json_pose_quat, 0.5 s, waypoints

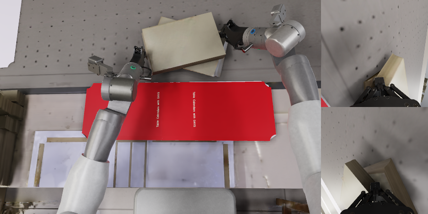R 661 -126 47, 52 47 -71, -53 -48 -70, 0. L 598 126 46, 75 -9 -66, 65 -8 75, 0. Camera 154 -3 864, 31 8 -95, 2 -100 -8
{"right": {"position": [0.661, -0.126, 0.047], "rotation": [0.347, -0.845, 0.377, -0.152], "gripper": 0.000}, "left": {"position": [0.598, 0.126, 0.046], "rotation": [0.311, 0.682, 0.602, 0.274], "gripper": 0.000}}

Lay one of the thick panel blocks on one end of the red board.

{"right": {"position": [0.659, -0.105, 0.063], "rotation": [0.361, -0.845, 0.366, -0.148]}, "left": {"position": [0.598, 0.107, 0.061], "rotation": [0.325, 0.688, 0.592, 0.266]}}
